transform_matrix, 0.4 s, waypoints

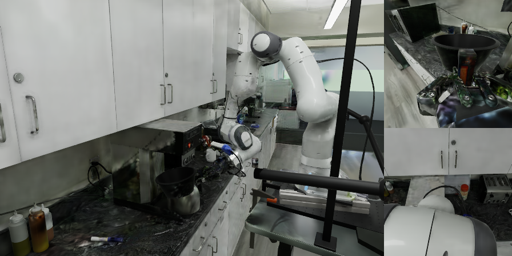R 435 208 236, 50 78 -38, 81 -58 -12, 27. Camera -89 1089 699, 52 -83 -22, -85 -53 0
matrix: 0.310 0.807 0.503 0.435 0.246 -0.579 0.777 0.208 0.918 -0.117 -0.378 0.236; gripper: 0.027

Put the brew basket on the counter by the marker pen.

matrix: 0.353 0.776 0.523 0.454 0.256 -0.617 0.744 0.310 0.900 -0.129 -0.416 0.196; gripper: 0.000
